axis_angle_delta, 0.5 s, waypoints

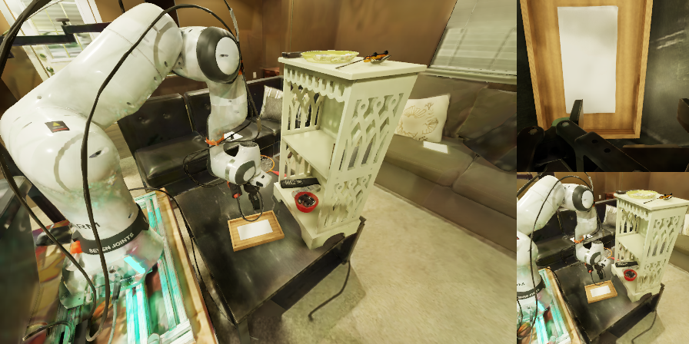R 449 181 134, 2 0 -100, 25 97 1, 84. Camera 138 -424 824, 40 71 -58, 86 -51 -3

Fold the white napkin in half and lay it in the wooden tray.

position: -1.2 -0.4 1.0; rotation: -0.16 0.79 0.59 0.8; gripper: 8.5
